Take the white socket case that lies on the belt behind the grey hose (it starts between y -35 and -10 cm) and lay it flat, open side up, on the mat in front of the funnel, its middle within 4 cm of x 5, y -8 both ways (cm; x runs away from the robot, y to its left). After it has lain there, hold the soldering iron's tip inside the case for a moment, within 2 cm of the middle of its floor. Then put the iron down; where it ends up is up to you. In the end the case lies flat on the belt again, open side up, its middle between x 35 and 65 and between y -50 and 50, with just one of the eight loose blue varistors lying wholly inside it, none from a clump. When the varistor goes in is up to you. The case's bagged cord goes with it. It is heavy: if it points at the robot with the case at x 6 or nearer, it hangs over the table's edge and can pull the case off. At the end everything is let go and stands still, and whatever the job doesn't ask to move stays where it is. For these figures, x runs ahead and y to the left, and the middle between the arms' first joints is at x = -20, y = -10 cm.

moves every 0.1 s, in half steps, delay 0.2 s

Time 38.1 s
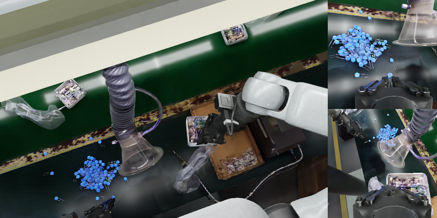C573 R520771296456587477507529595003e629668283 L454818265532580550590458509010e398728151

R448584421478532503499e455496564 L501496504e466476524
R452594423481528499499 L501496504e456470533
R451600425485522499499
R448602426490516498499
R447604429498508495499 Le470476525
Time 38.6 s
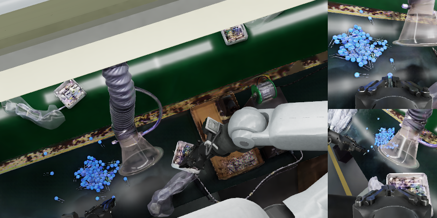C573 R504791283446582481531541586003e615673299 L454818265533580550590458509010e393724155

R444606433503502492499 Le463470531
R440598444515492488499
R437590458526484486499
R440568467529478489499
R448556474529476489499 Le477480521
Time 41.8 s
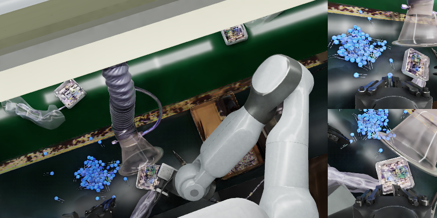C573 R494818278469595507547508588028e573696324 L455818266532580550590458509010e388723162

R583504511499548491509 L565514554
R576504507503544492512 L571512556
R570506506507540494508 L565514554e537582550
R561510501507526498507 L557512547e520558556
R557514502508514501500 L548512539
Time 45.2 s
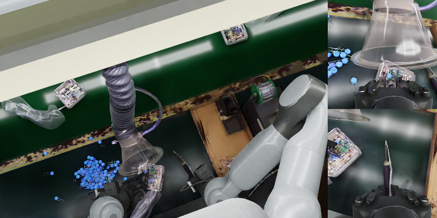C573 R524832285483595525581499559016e591707317 L481830286533580550590457509019e398751182

R468410482473484488490 L453426466502502501500e435420478
R451418478469484486490 L429438457502504505510e424388474
R441436470467480486490 L415450454506508507510
R434448471469480486490 L409460447504508506513
R435452468469482485490 L407462447504506508508
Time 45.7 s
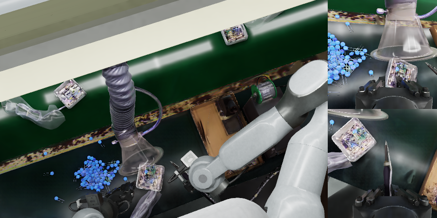C573 R518814275499600491571507570016e585693321 L462816274531581550592461506029e384725177

R439476475476486489490 L417464453502506507510
R445502486486488493490e429518512 L427468454501506504506
R464526489491494495490e450534507 L438472465502504505507
R471540492 L448478468502504505500
R485538494 L467484475501504503505
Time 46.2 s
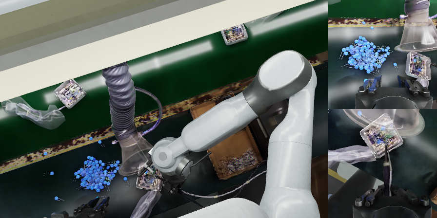C573 R507811270509597476566512574016e570691325 L443809264529582550594466501040e374693177

R494532493 L473488481
R500520494 L488492491
R500508494 L498496499
R499502496 L503498503
R499500496 L503498503
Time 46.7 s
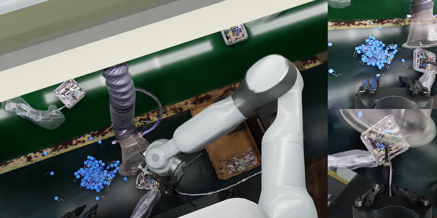C573 R505818270510596475566513574016e566696325 L437806259528582550595467500044e374678181

R499500496 L503498503
R499500496 L502498505
R499500496 L502498505
L501498503e499496508
Le499496508
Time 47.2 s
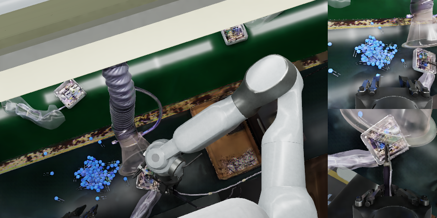C573 R505818270509596475566513574016e566697325 L437806259529582550594467500044e374678181

hold
hold
hold
hold
hold
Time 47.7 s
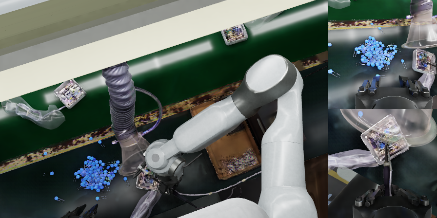C573 R505818270509596475566513574016e566697325 L437806259529582550594467500044e373678181

hold
hold
hold
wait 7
R506474500
R515448499
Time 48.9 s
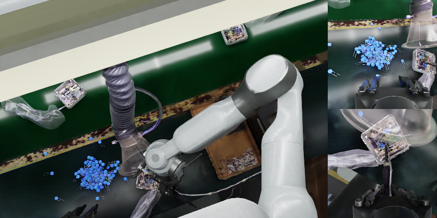C573 R505817269509596474566513574016e569695325 L437806259529582550594467500044e373678181

R527460520514508507490
R538488537527516514490
R556516540531522514490
R563532542535524515490
R569540538535526515490e590538469
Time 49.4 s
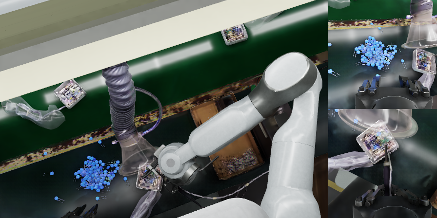C573 R510813276499600491572508569016e579693323 L437806259529582550594467500044e373678181

R572542531531526514490
R563546521526520512490
R557548514521514508490
R544552508515508506490
R537558505513504505490
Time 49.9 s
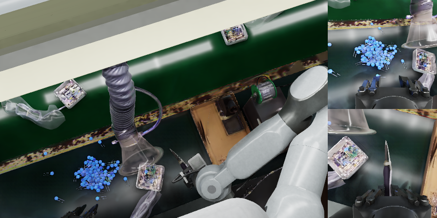C573 R521822286484596522583501556016e594701317 L437806259529582550594467500044e373678181

R526552503508502503490
R520544497
R510524502
R506510502
R504504501
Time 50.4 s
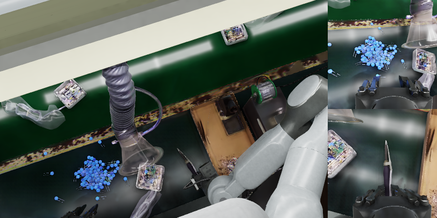C573 R526832287481594527584501555016e595708315 L437806259529582550594467500044e373678181

R503502503
R505502504
R503502503
R503500503
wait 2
R502500501500500500517
R502500501500500500517
R500500500500500500515
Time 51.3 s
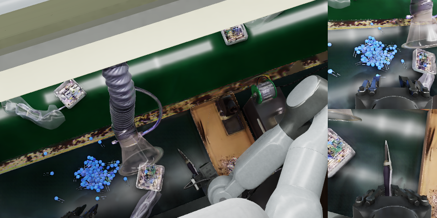C573 R526833287482594527584500555017e595709315 L437806259529582550594467500044e373678181

hold
hold
hold
hold
R497478501492492497500
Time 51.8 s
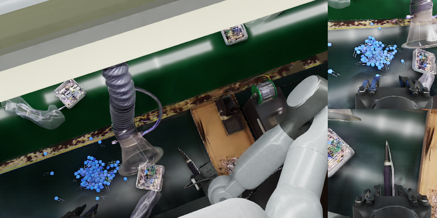C573 R526833287482594527584500555032e596707315 L437806259529582550594467500044e373678181

R497456501487486495500
R481434510485480499500
R470428506485474499500
R444448503498468506500
R419474494510460512500
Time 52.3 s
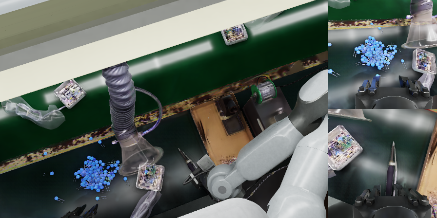C573 R525823285483598512574505567032e597698316 L437806259529582550594467500044e373678181

R412492472510454512493
R407496462509454512493
R407498464509456510492
R406500466509454510500e422524522
R414500466509458512495e437520515
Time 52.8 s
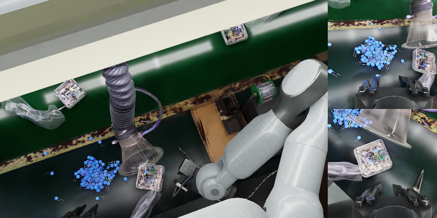C573 R501819280467594512540503592024e583696322 L437806259529582550594467500044e373678181

R427500473507464511500
R441508476504476506500
R445514482503488503500
R456518482
R465520485
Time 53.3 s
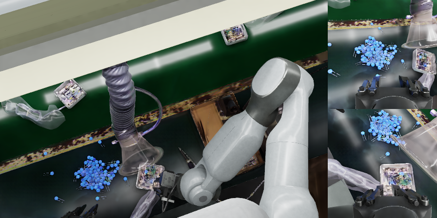C573 R485820275459591508519500598021e569699325 L437806259529582550594467500044e373678181

R480512491
R491504495
hold
hold
hold
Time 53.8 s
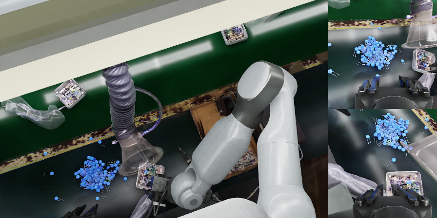C573 R481822273459591507518500598021e562704325 L437806259529582550594467500044e373678181

R495514502
R489528502
R487532502
R488530498
R490526498
R490524498
R494514498500500500480
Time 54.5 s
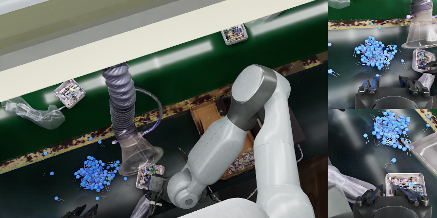C573 R478829274459591508518500598021e560707324 L437806259529582550594467500044e373678181

R499504497500500500480
R501500498500500500489
hold
hold
hold
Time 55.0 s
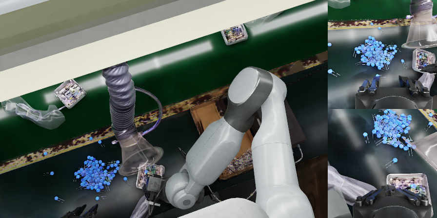C573 R477830274459591508518500598003e560708324 L437806259529582550594467500044e373678181

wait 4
R511478498496502501499
R525454496491506501499
R537438497479512505499
R543434499471516509499
R555434514469522510499
R560434518467522509499
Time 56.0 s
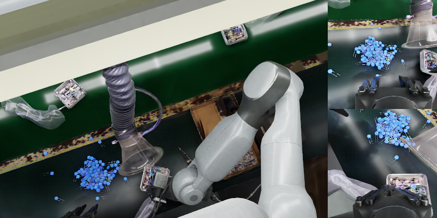C573 R484820271456590497524515596003e575700322 L437806259529582550594467500044e373678181

R566424529469520510499
R569414538472518511499e679436400
R567406550484510509499e667442382
R562402559493502506499
R551398564501492504499
